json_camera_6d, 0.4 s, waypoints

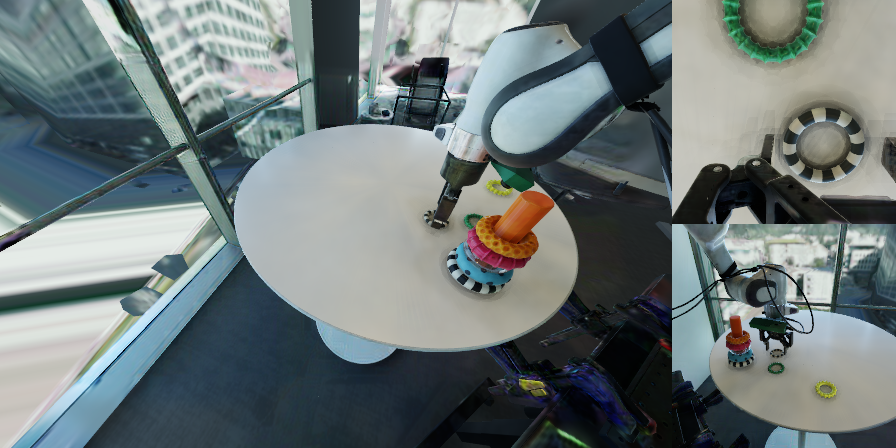R 257 -19 524, 0 70 71, -51 61 -60, 79. Camera 378, 1 -69 -72
{"arm": {"position": [0.257, -0.019, 0.524], "rotation": [0.860, 0.361, -0.362, -0.511, 0.612, -0.603], "gripper": 0.079}}

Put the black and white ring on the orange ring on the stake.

{"arm": {"position": [0.254, -0.016, 0.532], "rotation": [0.860, 0.372, -0.350, -0.510, 0.616, -0.601], "gripper": 0.079}}
